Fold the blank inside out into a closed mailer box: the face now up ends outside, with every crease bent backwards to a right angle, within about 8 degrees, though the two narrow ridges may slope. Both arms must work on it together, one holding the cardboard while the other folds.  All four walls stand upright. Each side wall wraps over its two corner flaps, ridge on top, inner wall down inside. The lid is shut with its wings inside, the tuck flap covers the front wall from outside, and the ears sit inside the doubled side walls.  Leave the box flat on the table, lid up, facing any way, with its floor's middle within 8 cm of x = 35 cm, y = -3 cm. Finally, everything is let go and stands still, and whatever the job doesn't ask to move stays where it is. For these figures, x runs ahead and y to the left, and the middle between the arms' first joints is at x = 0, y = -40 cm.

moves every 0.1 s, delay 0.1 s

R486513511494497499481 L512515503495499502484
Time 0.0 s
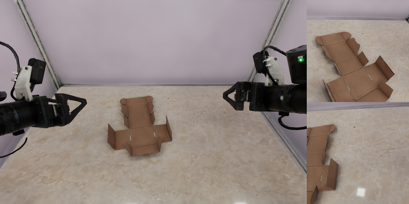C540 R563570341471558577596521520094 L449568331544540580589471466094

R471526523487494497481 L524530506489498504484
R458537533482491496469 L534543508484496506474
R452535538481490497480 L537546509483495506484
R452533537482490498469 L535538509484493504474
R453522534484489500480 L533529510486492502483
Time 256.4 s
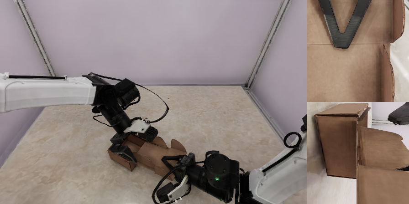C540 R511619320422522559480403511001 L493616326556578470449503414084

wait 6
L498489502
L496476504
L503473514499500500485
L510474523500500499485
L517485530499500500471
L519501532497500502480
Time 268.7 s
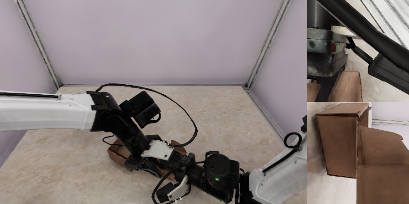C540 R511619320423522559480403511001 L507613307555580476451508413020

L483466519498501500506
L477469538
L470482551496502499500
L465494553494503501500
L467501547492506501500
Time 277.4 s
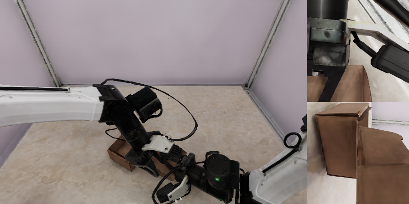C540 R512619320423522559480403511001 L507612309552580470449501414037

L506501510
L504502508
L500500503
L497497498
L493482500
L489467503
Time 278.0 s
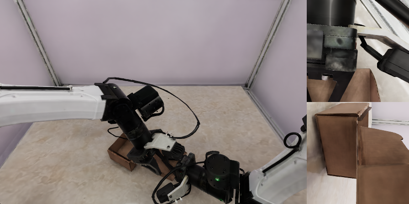C540 R512619320423522559480403511001 L508611310553580470449502414037

L480467518
L475470533501500497500
L466480544500500497495
L463488544499501497495
L467490539498504496493
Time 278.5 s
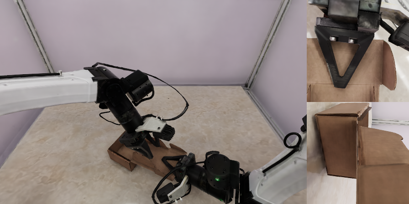C540 R512619320423522559480403511001 L501605321554580474453502412035

L470495536497506496500
L480500521496506497500
L488502506495506498500
L496500493496506499500
L501497490496505498500
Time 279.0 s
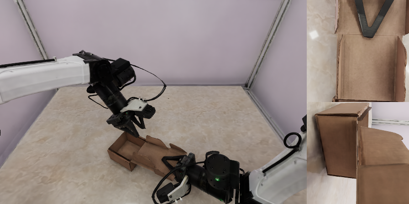C540 R512619320423522559480403511001 L491603335555579475453504412030

L503498492497504498500
L503499493496503498500
L503499494497503498500
L503499495498502499500
L502499497
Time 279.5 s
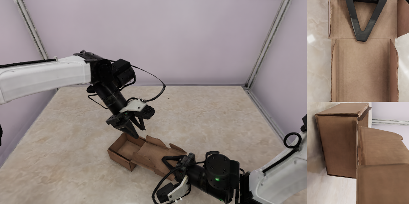C540 R512619320423522559480403511001 L491603333556578471451503413030

L501499498
hold
hold
hold
L517501495500499501488
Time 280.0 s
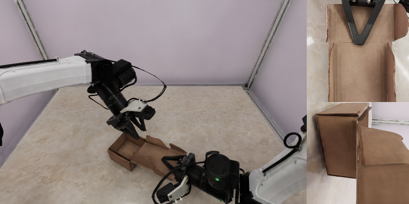C540 R512619320423522559480403511001 L491603333556577470450503414030

L535502489501499501488
L551503485501499502482
L558504484502498503489
L550510492503496503486
L540515498503494504493
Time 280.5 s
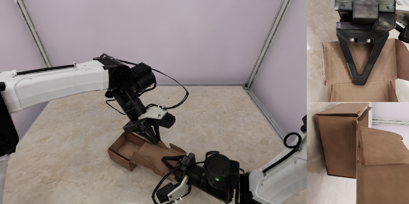C540 R512619320423522559480403511001 L507603325554577466445501417003

L524525504503493504500
L516532507504493503500
L512525514504494502500
L510519520504495502500
L510511522504496501500
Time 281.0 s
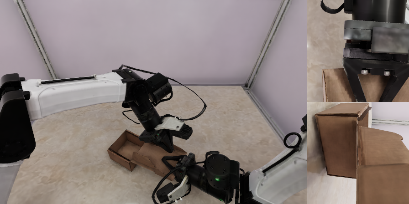C540 R512619320423522559480403511001 L515610323552578466447499416000

L509505522504496500500
L504501518504496501500
L501500517503496501500
L499502514503496502500
L496504513503496503500
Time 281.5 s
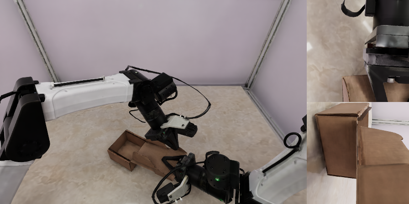C540 R512619320423522559480403511001 L520611326554578468447502415000

L496505511502496503500
L496504512502496503500
L496504512503496502500
L497504512503496502500
L497503510503497502500
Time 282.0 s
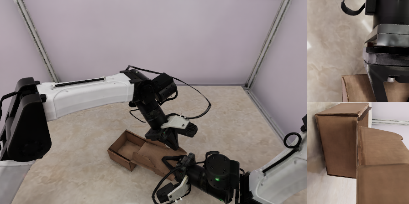C540 R512619320423522559480403511001 L519612326553578468447501415000

L497502509502497501500
L499501506
L500500503
hold
hold
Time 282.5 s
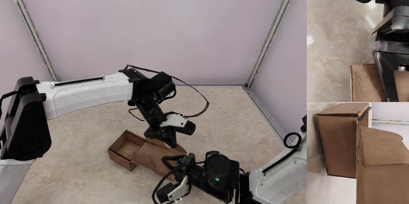C540 R512619320423522559480403511001 L518612329553580471449502414000

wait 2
L500500498
L500500498
L500500498
L500500498
hold
L500500500
hold
L501500501
L502500501
L502499501
L502499501
L499497498
L497495495
L493480497
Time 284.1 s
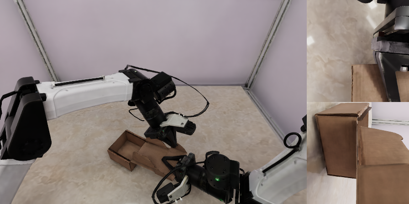C540 R512619320423522559480403511001 L519613329553580471450502414000

L490465500
L483463486501500499514
L477467471501501498512
L469479454501501499522
L471481450502500497511
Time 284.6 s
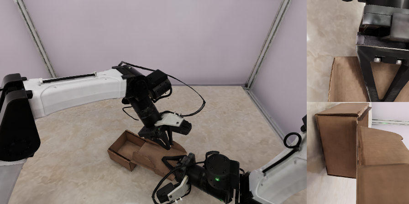C540 R512619320423522559480403511001 L512609324550581469450498413013

L483486456504501494514
L491493464505501494507
L503507480505500495505
L509518491504499496500
L514513502504499496500
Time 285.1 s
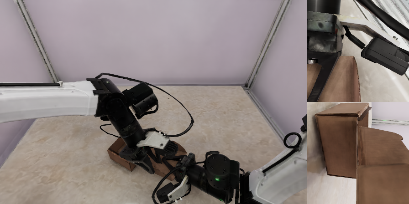C540 R512619320423522559480403511001 L503610308550580468449497414029

L515505510504499496500
L515498512504500497500
L513499511503500498500
L511498510503500498500
L508497509
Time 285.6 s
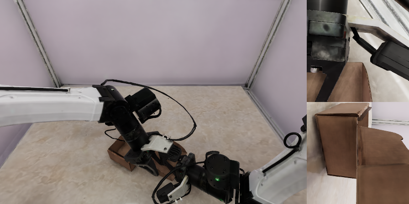C540 R512619320423522559480403511001 L506613309552580469450500414029

L507496508
L507496507
L507497506
L506497506
L506497506
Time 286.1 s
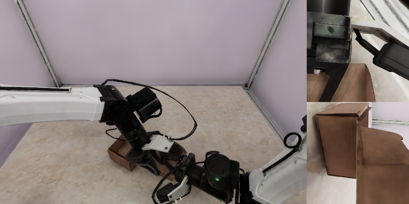C540 R512619320423522559480403511001 L507613309552580470450500414029

L505497506
L503499503
L501500502
hold
hold
